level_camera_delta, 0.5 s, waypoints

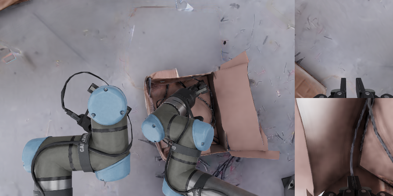R 112 977 68, 53 72 46, -72 66 -21, 4. L -185 810 10, -23 97 4, -81 -21 55, 18. Camera 1062, -8 100 2, 100 8 0

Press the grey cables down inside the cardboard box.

R500508491485491497497 L500500500500500500501
